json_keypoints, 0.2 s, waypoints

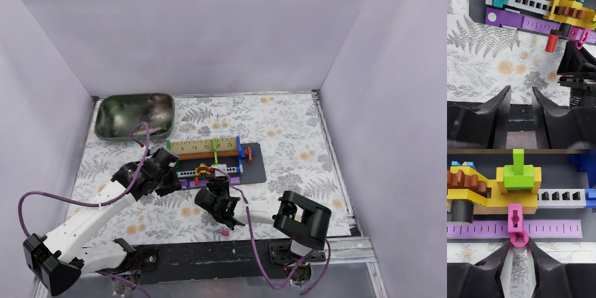R 263 -26 51, 88 4 -47, 5 -100 1, 19. L 213 120 174, 41 -13 -90, 26 -93 26, 25. Camera -81 -27 966, 48 -3 -88, -4 -100 1
{"right": {"points": [157.4, -31.2, 107.3, 262.2, -7.1, 50.8, 264.1, -45.7, 51.0]}, "left": {"points": [163.3, 136.4, 282.4, 218.6, 99.3, 180.0, 206.6, 141.4, 168.3]}}

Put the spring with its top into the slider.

{"right": {"points": [158.4, -29.6, 115.3, 264.0, -13.0, 59.9, 265.2, -33.0, 59.8]}, "left": {"points": [163.3, 136.4, 282.4, 218.6, 99.1, 180.0, 206.5, 141.6, 168.3]}}
